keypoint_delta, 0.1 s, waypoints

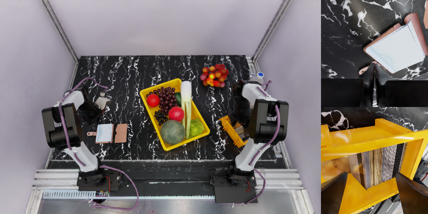R 388 901 398, 38 88 -29, 40 -43 -81, 81. L -347 929 427, 19 98 1, 83 -15 -54, 0. Camera 963, -1 86 50, 100 1 0

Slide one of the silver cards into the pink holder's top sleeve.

R504501497510499500509489493 L501500501498500499498500499
